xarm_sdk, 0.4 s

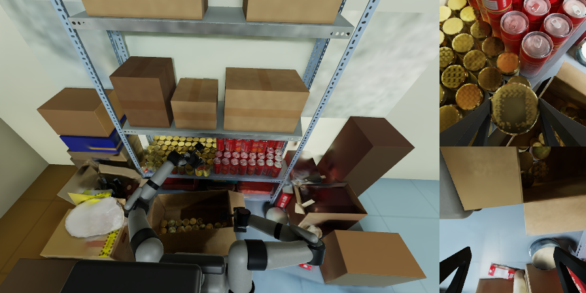R 300 -183 -10, 1 -1 -100, 100 0 1, 89. L 609 66 169, 49 -49 -72, -71 -70 0, 50. Camera -108 -69 1038, 70 1 -72, 4 -100 2
right.set_servo_cartesian([299.9, -183.2, -9.7, 179.6, 0.7, 90.2])
right.set_gripper_position(842)
left.set_servo_cartesian([608.5, 66.2, 169.1, 179.9, -43.6, -45.1])
left.set_gripper_position(470)

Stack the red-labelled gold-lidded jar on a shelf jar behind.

left.set_servo_cartesian([646.0, 60.1, 168.1, 179.9, -43.7, -43.4])
left.set_gripper_position(284)
